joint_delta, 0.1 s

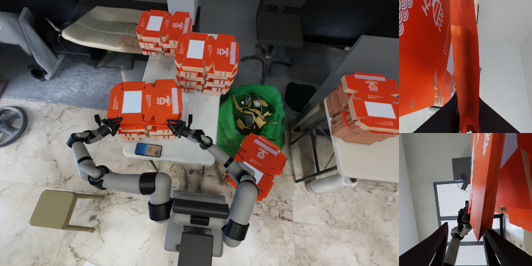R joints -23 13 -50 -104 123 10 9, 448 218 260, 38 92 4, -6 7 -100, 41. L joints -29 79 -23 -52 123 75 -52, 439 491 262, 78 -61 -11, 11 -4 99, 10. Camera -35 14 1244, 41 2 -91, 10 -99 2

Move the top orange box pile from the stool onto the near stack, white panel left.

R522583515445497530463499 L501498501504493496504490
